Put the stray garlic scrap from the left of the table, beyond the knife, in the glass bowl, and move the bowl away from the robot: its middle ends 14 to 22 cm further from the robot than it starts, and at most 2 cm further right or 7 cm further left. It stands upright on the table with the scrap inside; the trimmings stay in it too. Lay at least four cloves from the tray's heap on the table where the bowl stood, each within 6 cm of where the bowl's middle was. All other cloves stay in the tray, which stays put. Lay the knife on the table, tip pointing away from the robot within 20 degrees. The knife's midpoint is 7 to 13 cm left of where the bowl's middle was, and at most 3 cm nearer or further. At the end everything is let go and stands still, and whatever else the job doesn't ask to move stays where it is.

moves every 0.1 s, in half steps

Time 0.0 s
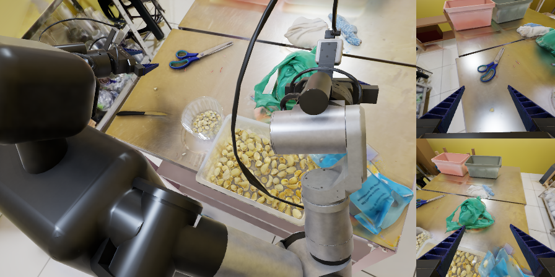C558 R529645355522558578596499473104e504646259 L396675434561557555568500426104e327664347

R484520487485494500490 L498508495495508511492
R469542474471490503490 L494518489491516522492
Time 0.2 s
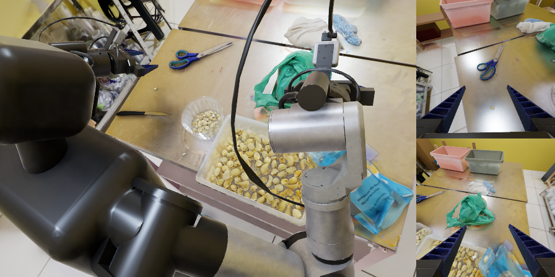C558 R526648353520564574597498476097e506644259 L395677433559562552565502424098e326662350

R453564461455484505478 L493526484487528536482
R441580450442478504483e548418494 L492534477484534545486
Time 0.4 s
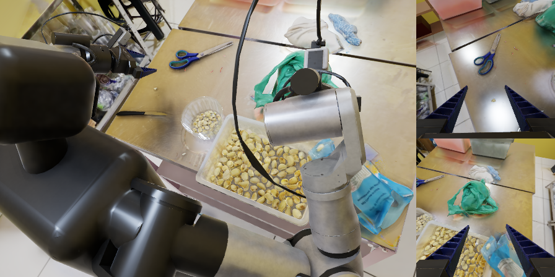C558 R520655349513577562599496484082e509638259 L394680431554573541555506417087e324657357

R437584448438476503475e550408503 L489534478483536547479
R441588443438478505482 L490536477481536546485
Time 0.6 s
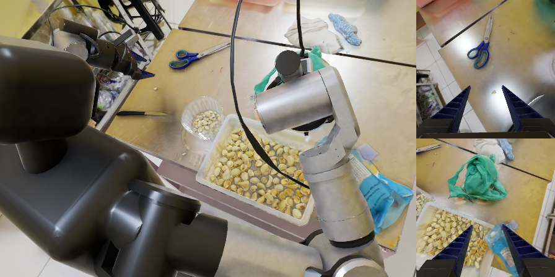C558 R514665343508590544600495493066e514630261 L393684428545584529542509410073e325652366

R438586445438478505474 L489536478481534546479
R440582447439476505482e516470571 L489536478480536548485e520428577
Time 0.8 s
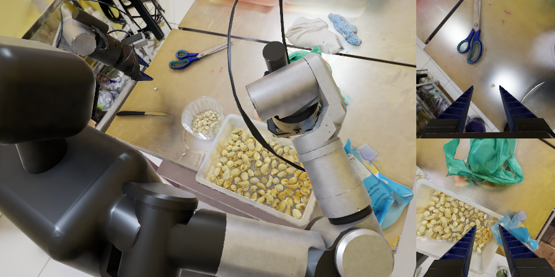C558 R507674337503597522600496503049e516627268 L392688426533593518528509404059e328646374

R448566459450480506482e512470561 L488536478480536548479e528426574
R465552464461488501490 L482536480482536549485
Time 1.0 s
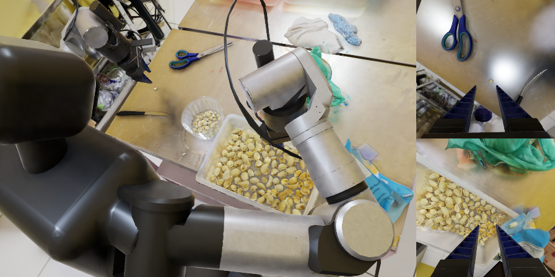C558 R502680333501600506600499509038e517625273 L390691424517598508513506401046e331639381

R482528482480492501495 L490530481486528540485
R493508497496498500500e508472506 L495520487490520529492
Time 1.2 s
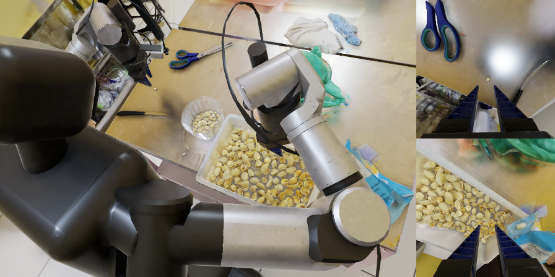C558 R500682331500600500599500512035e517624276 L389694422504600502503502400037e337636385

Re509470499 L497510492494512515500e516474519
L499504497e498478510
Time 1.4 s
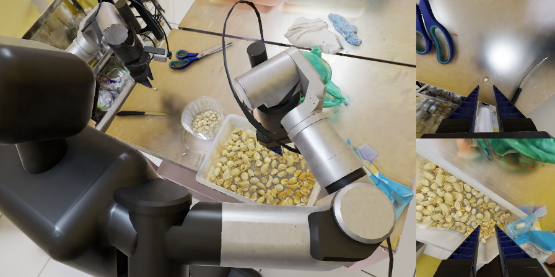C558 R501682331500600500599499511035e518621276 L389695421501600500499500400035e339635387

L494500504
hold
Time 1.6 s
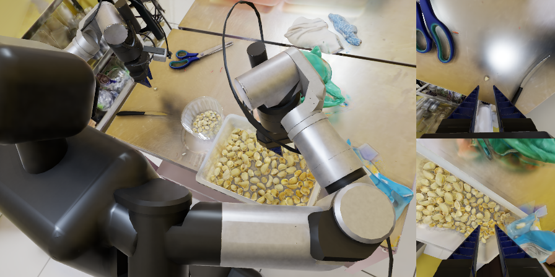C558 R501682331500600500599499511035e518621276 L389695421500600500499500400035e338634387

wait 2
L501514498500510500500
L501528498500522500500
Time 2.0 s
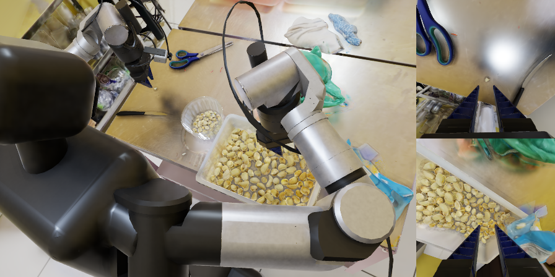C558 R501682331500600500599500511035e518621276 L389696421501600501493501400035e338634387

L497532497499522502500
L497530497500520500500e487480505
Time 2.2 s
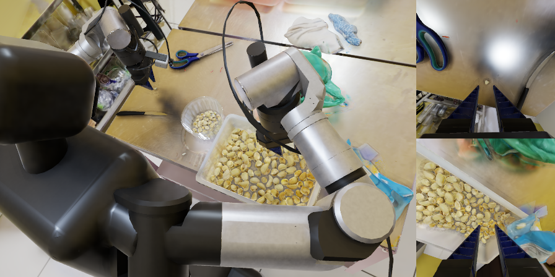C558 R500682331500600500599500511035e518621276 L389700421501600500485500401035e337634387

L499528497498510499500e486476507
L495524502
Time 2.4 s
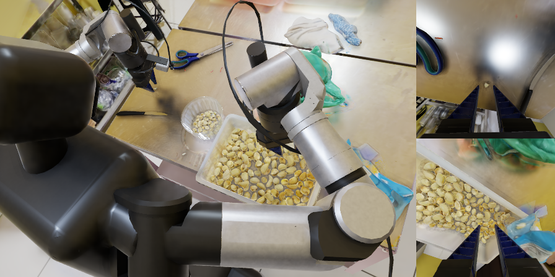C558 R501682331500600500599500511035e518621276 L389702421501600500483500402035e336632387

L500514500500500500471
L498504499500500500471
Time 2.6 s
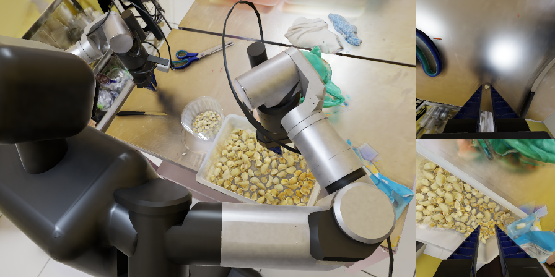C558 R501682331500600500599500511035e518621276 L389703421501600500483500402016e336632387

L498502499500500500484
hold
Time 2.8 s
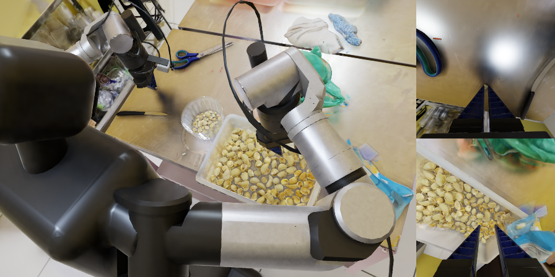C558 R501682331500600500599500511035e518621276 L389703421501600500483500402010e336632387

hold
hold
L502470496499490502491
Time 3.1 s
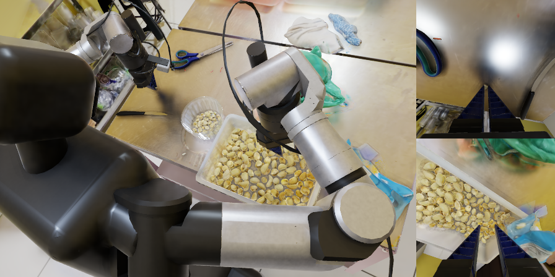C558 R501682331500600500599500511035e518621276 L388703421500600500484500401010e336632387

L502438494499480502491
L538416475503468499491e511456522
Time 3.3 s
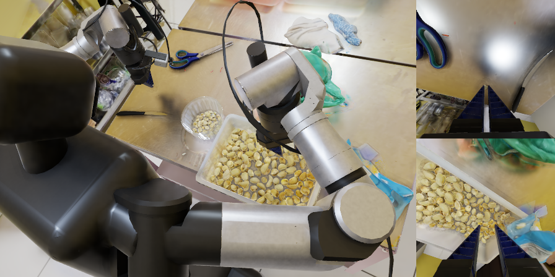C558 R501682331500600500599500511035e518621276 L390695419500600499495499400010e337629389

L564414449503458499491e529458525
L587434425503462499491
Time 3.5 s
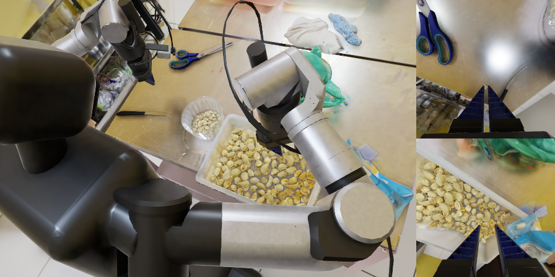C558 R501682331500600500599500511035e518621276 L397687413500600500513500401010e342626391

L600454414501464498491
L589468420498472499491
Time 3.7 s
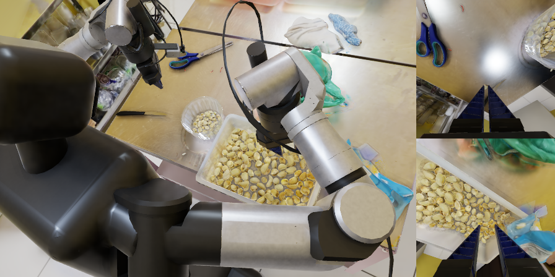C558 R501682331500600500599500511035e518621276 L408683403501600500527500404010e349626392

L571472438500476500491e559474513
L536484469502488501491e529478508
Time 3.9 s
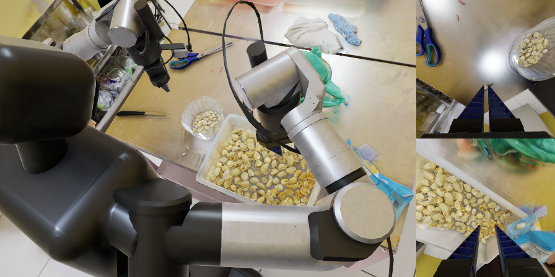C558 R501682331500600500599500511035e518621276 L414681398501600500534500406010e354624393

L512494492
hold
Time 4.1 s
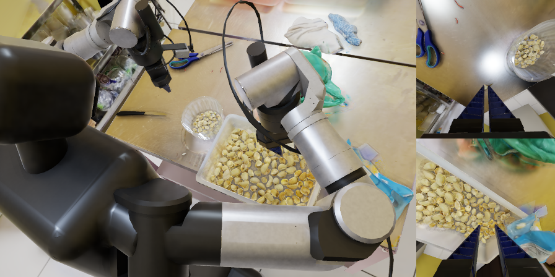C558 R501682331500600500599500511035e518621276 L414680398500600500534500406010e355623394

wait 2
L515496485500486500491
L531494467499470497491
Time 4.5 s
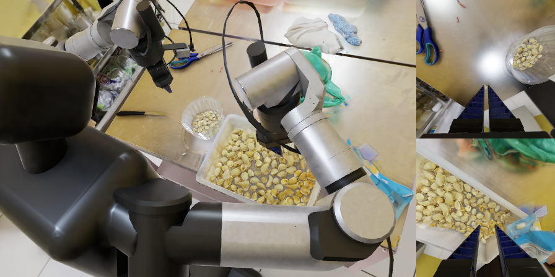C558 R501682331500600500599500511035e518621276 L416680395501600500542500409010e357624393

L551492445495458496491
L561490434495446496491e545486501
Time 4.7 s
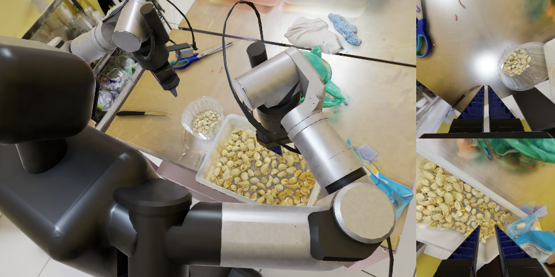C558 R501682331500600500599500511035e518621276 L422679389502600498559497419010e361624393

L565494431495444496491e545482501
L561498436497444497491
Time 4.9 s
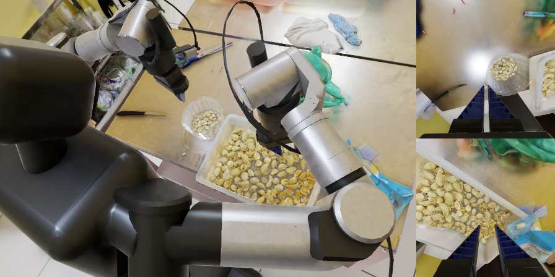C558 R501682331500600500599500511035e518621276 L429679382504600498576495435010e366623393

L550518447497458497491
L540534460497472497491
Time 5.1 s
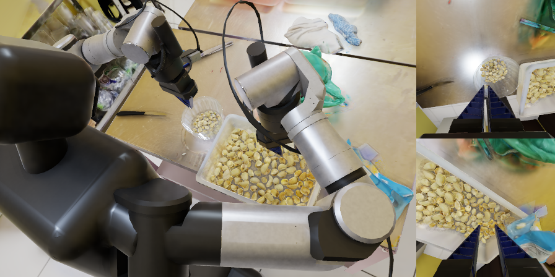C558 R501682331500600500599500511035e518621276 L434681377506600498584493446010e370625392

L523558475498484499491e510502497
L513574484e503500499
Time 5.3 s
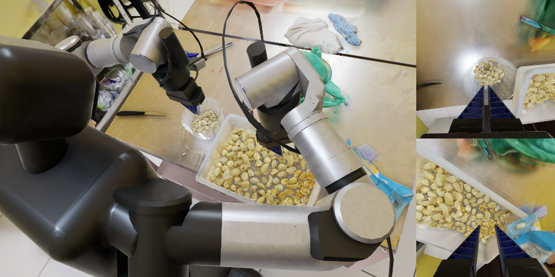C558 R501682331500600500599500511035e518621276 L437688374507600497586492450010e371626391

L501560498
L499542497
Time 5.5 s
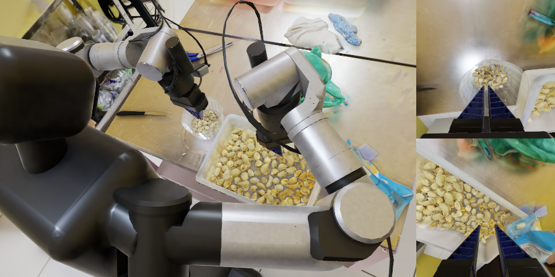C558 R501682331500600500599500511035e518621276 L437693374507600498586493450010e371627391

L500520500497500501517
L498506499497500501517e499492502
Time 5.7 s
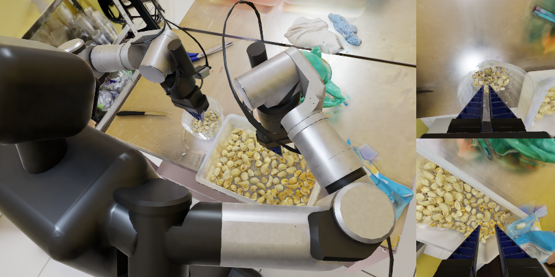C558 R501682331500600500599500511035e518621276 L437695374506600497586493450019e371627391

L500500500500500500512e498490504
hold
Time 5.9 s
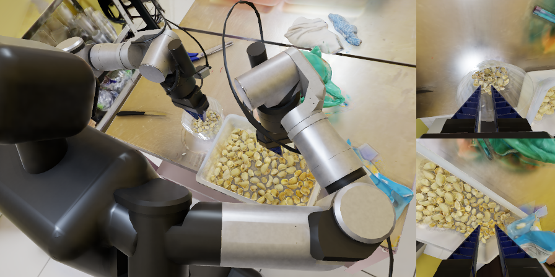C558 R501682331500600500599500511035e518621276 L437695374506600497586493450025e371626391

hold
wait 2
L499468502502500494500
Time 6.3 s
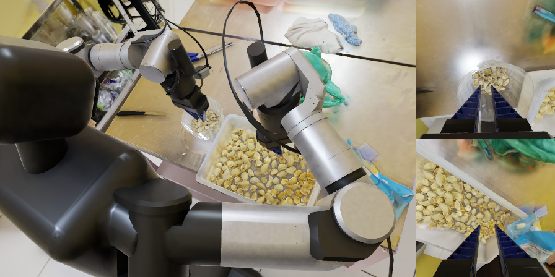C558 R501682331500600500599500511035e518621276 L437694374507600497586493450025e371626391

L497436503505498489500
L482428512507498483500
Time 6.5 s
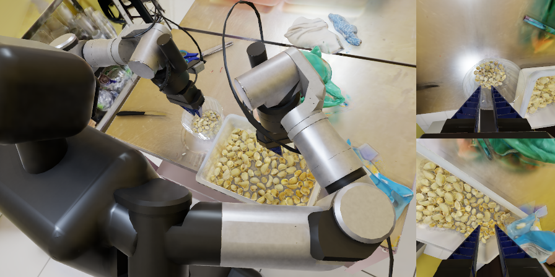C558 R501682331500600500599500511035e518621276 L436687375511599499586490451025e367623393

L465436516508500481500e427454520
L448468522506500485510e408464514
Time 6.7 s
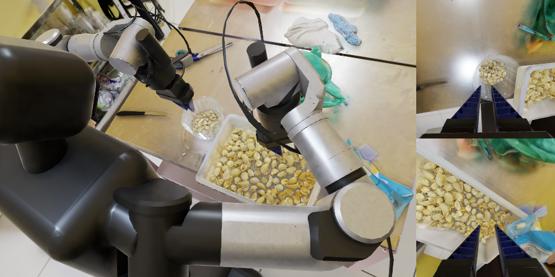C558 R501682331500600500599500511035e518621276 L431681377518598502586486451028e358619395

L437494526505500487510
L458506513503500493506
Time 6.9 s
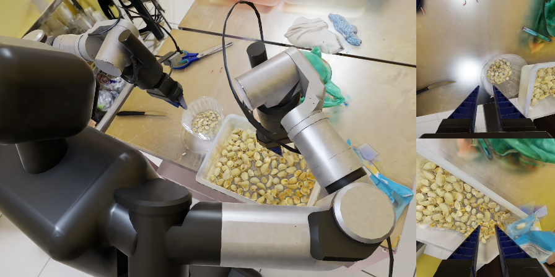C558 R501682331500600500599500511035e518621276 L425681380521598504585483451035e350617395

L488502502
hold
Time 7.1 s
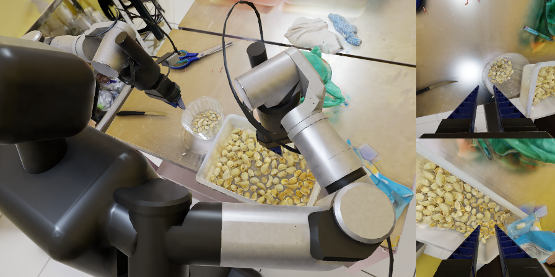C558 R501682331500600500599500511035e518621276 L425681380522597504585483450035e348617395

hold
hold
R501524498 L510518502
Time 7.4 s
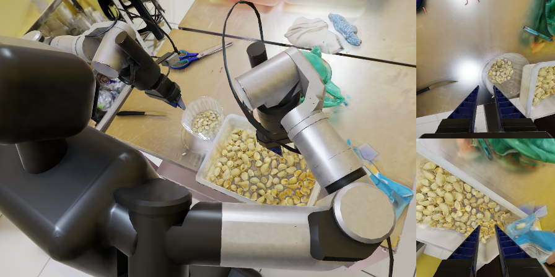C558 R501683332501600501599499511035e518621275 L425682380522597504585483450035e348618395

R502546496 L516538504
R499554493 L510546502
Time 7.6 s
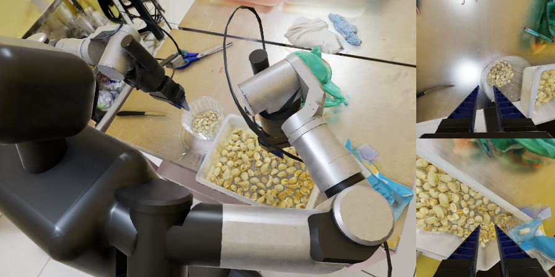C558 R501688331501600501599499511035e518623274 L427686381523597504585482450035e350620394

R498552495e504490495 L509542504
R497540497e507478499 L506532500
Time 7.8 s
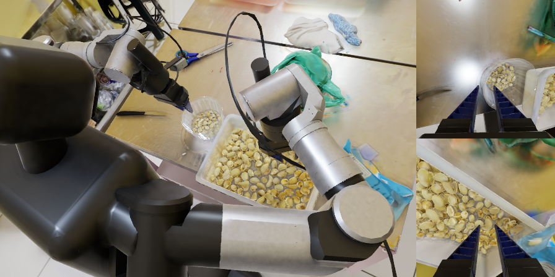C558 R500693331500600501599500511035e518622274 L428690381523597504585482450035e350622394

R504526495 L503526499
R501514498497500501465 L502516501499500502464
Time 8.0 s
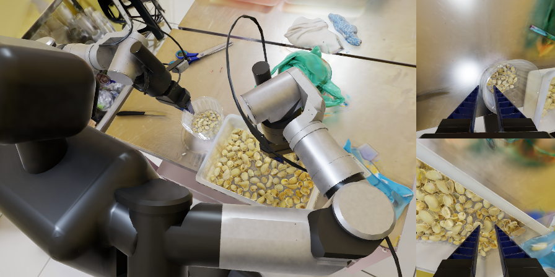C558 R501695331500600500599500511027e518621274 L429692381523597504585482450028e351623394

R501506498497500501465 L498506499497500501464
R498502499500500500480 L498502499500500500480
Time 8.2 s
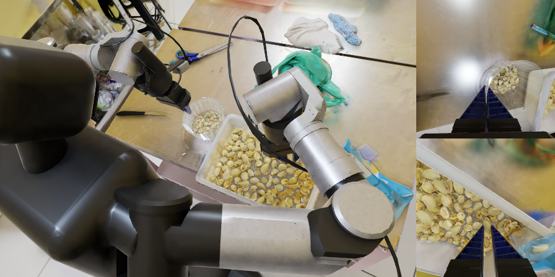C558 R501695331500600500599500511017e518621274 L429692381522597504585482450005e351623393

R498500499500498500484
R500500500500498500484
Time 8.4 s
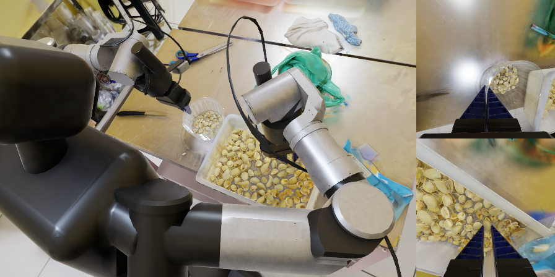C558 R501695331500600500599500512017e518621274 L429692381523597504585482450005e351623393

R500502500500500500484
R499472502 L497480503
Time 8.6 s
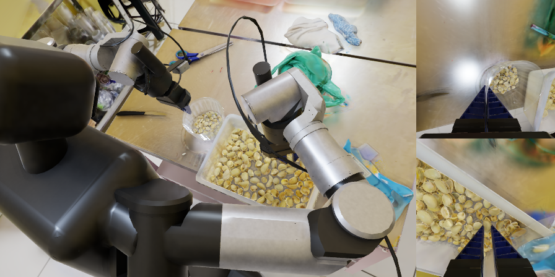C558 R500695330500600499599500512017e518621274 L428692381522598504585483450005e351623394

R497444501 L496460505
R493424512e511446515 L504466506
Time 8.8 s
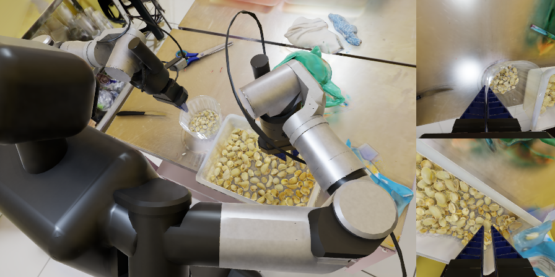C558 R500688331499600499599501511017e519618275 L427688381521598504585483450005e351621394

R483422515e510442523 L507484503
R491454511 L503494499
